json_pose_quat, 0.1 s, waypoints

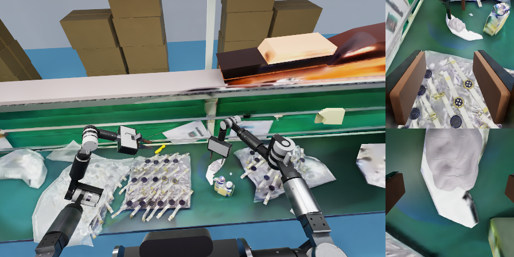R 627 -223 83, -15 11 -98, -59 -81 0, 74. L 578 162 352, 16 -76 -63, -98 -20 0, 34. Camera -58 -39 1146, 68 -3 -73, -7 -100 -2
{"right": {"position": [0.627, -0.223, 0.083], "rotation": [0.028, -0.946, 0.310, 0.087], "gripper": 0.074}, "left": {"position": [0.578, 0.162, 0.352], "rotation": [0.269, 0.700, -0.570, 0.334], "gripper": 0.034}}

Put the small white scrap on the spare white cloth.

{"right": {"position": [0.627, -0.222, 0.090], "rotation": [0.027, -0.946, 0.312, 0.085]}, "left": {"position": [0.578, 0.162, 0.351], "rotation": [0.271, 0.699, -0.571, 0.334]}}
